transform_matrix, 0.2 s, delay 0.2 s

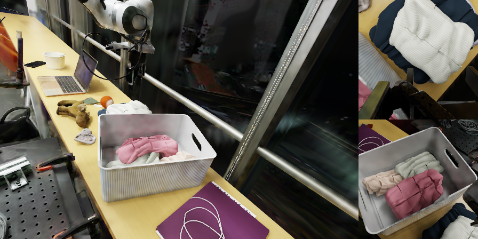R 649 302 228, 0 -1 -100, 76 65 -1, 72. Camera 292 -411 548, 60 63 -49, 78 -58 21
matrix: -0.646 0.764 -0.001 0.649 0.763 0.646 -0.008 0.302 -0.006 -0.006 -1.000 0.228; gripper: 0.072

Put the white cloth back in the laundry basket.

matrix: -0.704 0.710 -0.001 0.641 0.710 0.704 -0.002 0.287 -0.001 -0.002 -1.000 0.177; gripper: 0.079
